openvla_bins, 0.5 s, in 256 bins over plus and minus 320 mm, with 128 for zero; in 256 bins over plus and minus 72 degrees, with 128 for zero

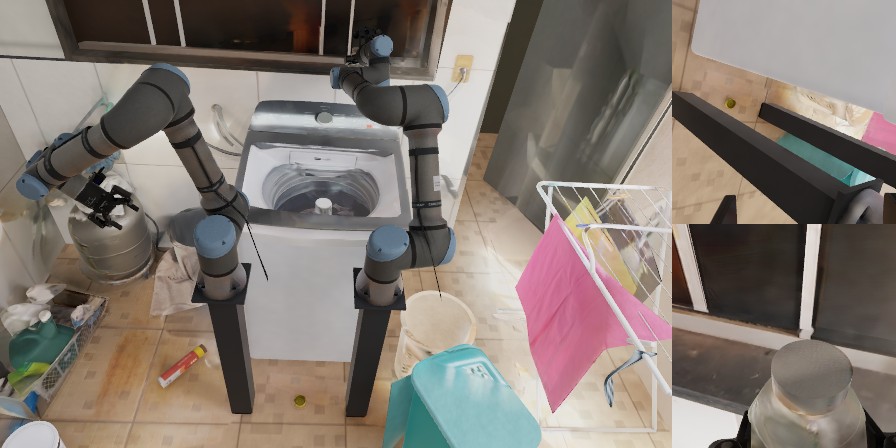R 82 -679 1908, -27 -16 95, 95 -18 24, 62. L -677 -15 1501, 68 55 49, 71 -66 -24, 87. Camera 1996, 6 -73 -68

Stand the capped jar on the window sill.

141 122 141 129 138 140 64 128 128 128 128 128 128 254
